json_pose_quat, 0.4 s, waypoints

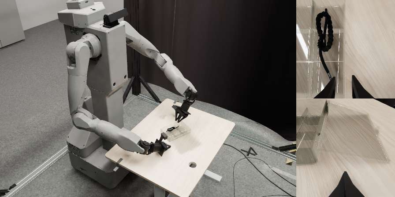R 598 -97 20, 41 82 -40, 89 -45 0, 0. L 532 139 57, -22 -48 -85, -90 43 -1, 22. Camera 1215 -1293 1323, -45 69 -56, 84 55 0
{"right": {"position": [0.598, -0.097, 0.020], "rotation": [0.289, -0.713, -0.438, -0.465], "gripper": 0.000}, "left": {"position": [0.532, 0.139, 0.057], "rotation": [0.229, 0.513, -0.813, 0.150], "gripper": 0.022}}

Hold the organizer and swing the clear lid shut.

{"right": {"position": [0.602, -0.090, 0.017], "rotation": [0.289, -0.712, -0.438, -0.467]}, "left": {"position": [0.535, 0.142, 0.044], "rotation": [0.227, 0.517, -0.811, 0.153]}}
